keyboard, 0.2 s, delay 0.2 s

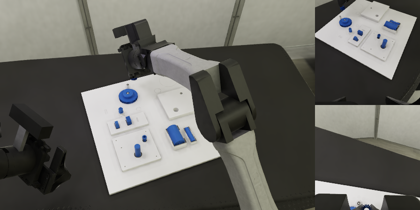R -82 634 698, -37 63 69, 88 0 47, 12. L -235 588 333, 48 65 58, 78 -2 -63, 73. Camera 711, -1 75 66, 100 1 0

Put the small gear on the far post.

R> x12
